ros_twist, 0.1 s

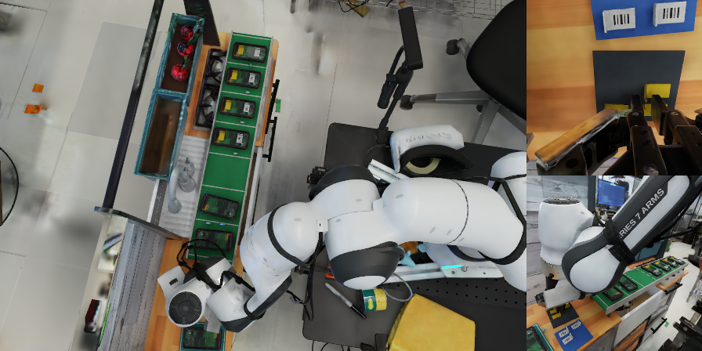R 663 283 32, 16 -1 -99, 2 100 0, 16. Camera 455 201 1291, 5 -24 -97, -98 -19 0

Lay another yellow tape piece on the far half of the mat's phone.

twist: {linear: {x: -0.011, y: 0.002, z: -0.016}, angular: {x: 0.00, y: 0.00, z: 0.00}}
gripper: {position: 0.016}
